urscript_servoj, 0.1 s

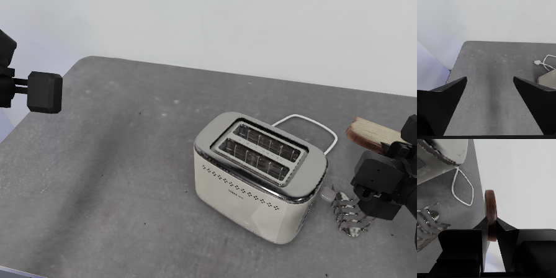R joints -8 73 40 14 -16 -83, 405 -320 201, 94 14 -32, 34 -17 93, 7. L joints 1 71 79 -48 -1 0, 352 317 282, 77 3 -64, 3 -100 -1, 86. Camera -31 -80 630, 68 13 -72, 19 -98 0
servoj([-0.1393, 1.2776, 0.6966, 0.2417, -0.2708, -1.4511]) # right
rq_move(235) # right
servoj([0.0182, 1.2332, 1.3766, -0.8328, -0.0178, -0.0036]) # left
rq_move(0) # left

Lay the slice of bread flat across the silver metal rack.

servoj([-0.1612, 1.2749, 0.4985, 0.4878, -0.2840, -1.5136]) # right
rq_move(255) # right
